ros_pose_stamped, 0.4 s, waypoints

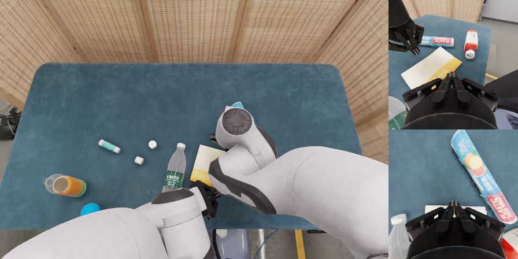R 508 -116 55, 14 -5 -99, -17 -99 3, 1. L 321 -86 74, 34 -64 -69, -87 -49 2, 1. Camera 251 -15 857, 35 2 -93, 8 -100 0
right_pose: {position: {x: 0.5084, y: -0.1163, z: 0.0549}, orientation: {x: 0.994, y: -0.083, z: 0.074, w: 0.020}}
right_gripper: {position: 0.0014}
left_pose: {position: {x: 0.3214, y: -0.0861, z: 0.0739}, orientation: {x: 0.793, y: -0.463, z: 0.337, w: 0.207}}
left_gripper: {position: 0.0013}

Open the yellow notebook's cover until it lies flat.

right_pose: {position: {x: 0.4989, y: -0.1170, z: 0.0605}, orientation: {x: 0.994, y: -0.074, z: 0.076, w: 0.009}}
right_gripper: {position: 0.0001}
left_pose: {position: {x: 0.3232, y: -0.0877, z: 0.0582}, orientation: {x: 0.799, y: -0.465, z: 0.327, w: 0.195}}
left_gripper: {position: 0.0001}
